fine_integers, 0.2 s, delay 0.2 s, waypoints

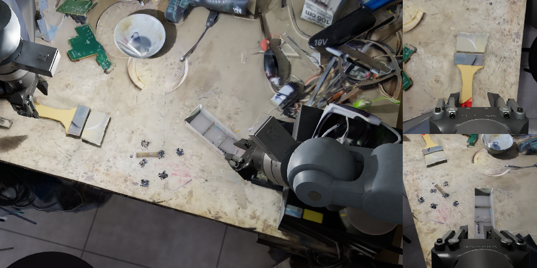R 432 -115 99, 48 29 -83, 57 -82 5, 27. L 622 238 88, 3 1 -100, -90 44 -2, 52. Camera 110 22 1082, 35 -8 -93, -23 -97 0
43204,-11460,9877,-27452,-8897,-8525,2726,62217,23782,8763,-16426,26474,-140,5197

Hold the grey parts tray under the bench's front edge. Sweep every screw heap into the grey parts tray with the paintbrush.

43358,-11435,9257,-27528,-8918,-8623,2610,63157,23785,8143,-15892,26727,189,5195
